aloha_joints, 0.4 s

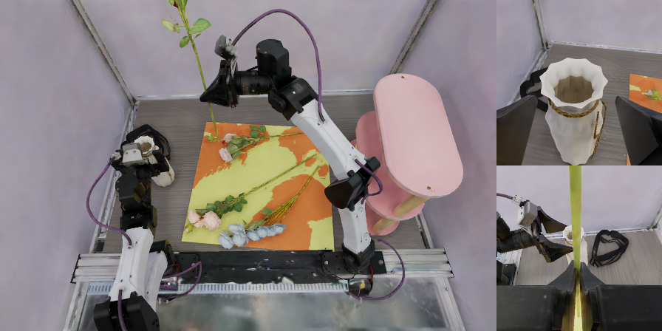R joints 39 120 140 -27 -47 -2, 344 135 436, 6 100 -7, 100 -7 -6, 2. L joints 10 39 19 21 0 0, 306 357 230, 99 17 1, 17 -99 0, 86. Camera -156 13 955, 49 2 -87, -1 -100 -3
[0.175, 0.683, 0.329, 0.374, 0.007, -0.002, 1.00, 0.688, 2.087, 2.440, -0.469, -0.814, -0.030, 0.03]

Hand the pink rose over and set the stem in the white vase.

[0.228, 0.546, 0.554, -0.048, 0.164, 0.003, 0.93, 0.690, 2.085, 2.440, -0.385, -0.803, -0.019, 0.00]
